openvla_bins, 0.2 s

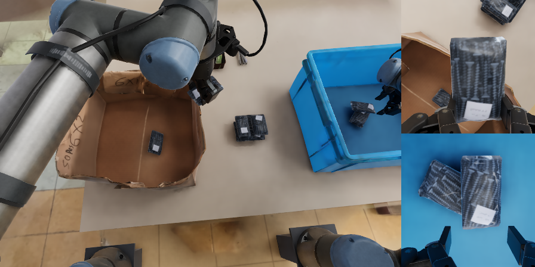R 733 -113 884, -2 38 92, 21 -90 37, 65. L -5 -107 601, 2 41 91, 63 70 -32, 47. Camera 835, 2 -39 -92

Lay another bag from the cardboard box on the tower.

128 128 128 128 128 128 189 175 122 182 129 145 164 22
